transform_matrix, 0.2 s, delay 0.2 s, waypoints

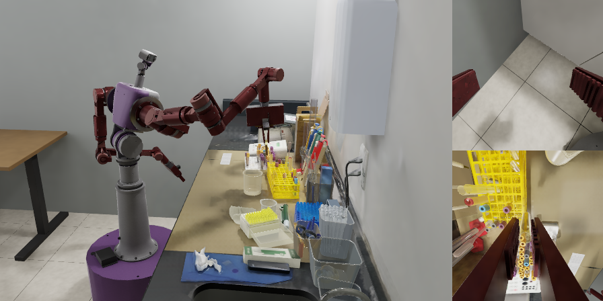R 412 -648 196, 7 -5 -100, -82 57 -8, 11. L 514 405 -398, 58 1 -81, -2 -100 -2, 92. Base. Head -42 33. Camera -689 -1942 762, 53 78 -34, 83 -56 0
right matrix: -0.569 -0.820 0.067 0.412 -0.823 0.567 -0.047 -0.648 0.001 -0.082 -0.997 0.196; gripper: 0.011
left matrix: 0.814 -0.024 0.580 0.514 -0.033 -0.999 0.006 0.405 0.580 -0.024 -0.815 -0.398; gripper: 0.092
base: 0.000 0.000 0.000
head: -0.730 0.576

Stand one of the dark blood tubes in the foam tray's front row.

right matrix: -0.585 -0.811 0.001 0.397 -0.811 0.584 -0.014 -0.541 0.010 -0.009 -1.000 0.112; gripper: 0.004
left matrix: 0.814 -0.022 0.581 0.514 -0.032 -0.999 0.007 0.404 0.580 -0.025 -0.814 -0.398
base: 0.000 0.000 0.002
head: -0.725 0.574
